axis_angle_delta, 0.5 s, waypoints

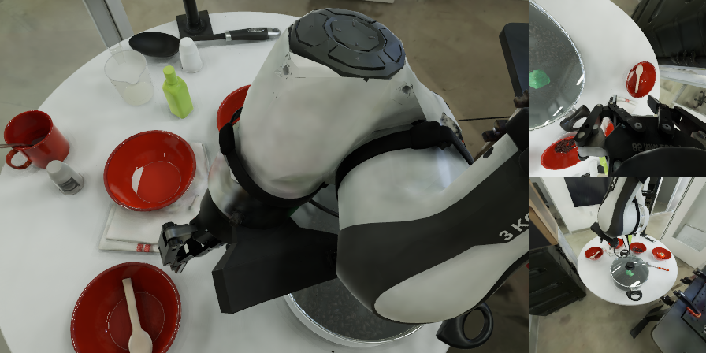R 673 172 183, 38 18 -91, 82 39 42, 70. Camera 580 302 667, 5 -46 -89, -100 -7 -2

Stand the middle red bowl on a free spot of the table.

position: 0.3 0.1 0.0; rotation: -0.41 -0.86 0.30 0.1; gripper: 7.0
